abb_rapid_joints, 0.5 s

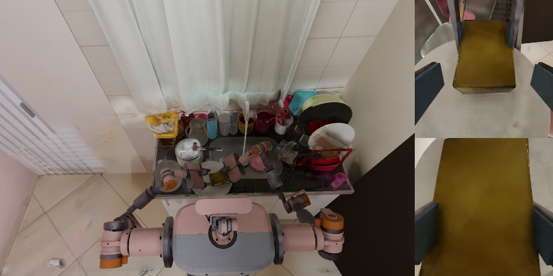R joints 134 -89 -114 -74 57 103 -67, 414 -33 195, -14 60 -79, 97 24 1, 64. L joints -105 -79 142 -122 -33 73 14, 396 34 236, 18 -73 -66, -97 -23 -1, 77. Camera -173 28 1504, 55 1 -84, -2 -100 -3
T_ROB_R: MoveAbsJ [134.3,-88.9,-113.6,-74.1,56.9,102.6,-66.7], vmax, fine, tool0;
T_ROB_R: g_MoveTo 63.5;
T_ROB_L: MoveAbsJ [-104.5,-79.2,141.7,-121.9,-32.8,73.1,13.9], vmax, fine, tool0;
T_ROB_L: g_MoveTo 77.3;

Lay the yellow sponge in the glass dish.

T_ROB_R: g_MoveTo 43.4;
T_ROB_L: MoveAbsJ [-103.6,-79.2,141.3,-118.4,-34.9,69.8,17.8], vmax, fine, tool0;
T_ROB_L: g_MoveTo 78.0;
